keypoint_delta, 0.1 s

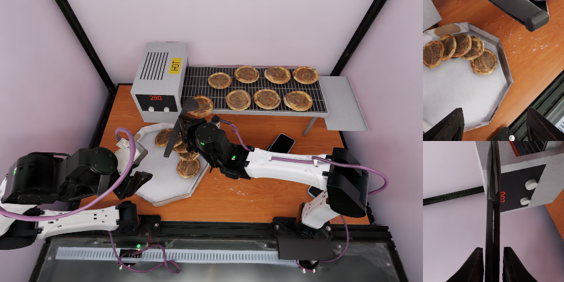R -102 554 416, -59 16 80, -6 97 -24, 14. L -197 544 240, 47 74 48, 72 -1 -69, 50. Camera 851, -1 85 52, 100 2 0

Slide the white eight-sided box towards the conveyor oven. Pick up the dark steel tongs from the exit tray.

R464539472551493526552467538 L489498497510483518492493510
